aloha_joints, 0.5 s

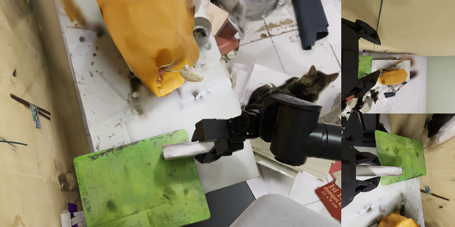R joints -11 -49 41 -131 -11 60 36, 311 -92 72, 14 50 -85, 95 -30 -2, 40. L joints -1 161 17 -80 171 67 12, 485 228 660, 57 -9 -82, -16 -99 0, 92. Camera 212 38 1029, 23 -11 -97, -45 -89 0
[-0.020, 2.805, 0.296, -1.388, 2.982, 1.163, 0.215, 1.00, -0.193, -0.854, 0.720, -2.285, -0.196, 1.048, 0.629, 0.43]

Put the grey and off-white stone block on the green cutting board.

[-0.020, 2.805, 0.296, -1.388, 2.982, 1.163, 0.215, 1.00, -0.297, -0.696, 0.860, -2.293, -0.129, 1.194, 0.591, 0.00]
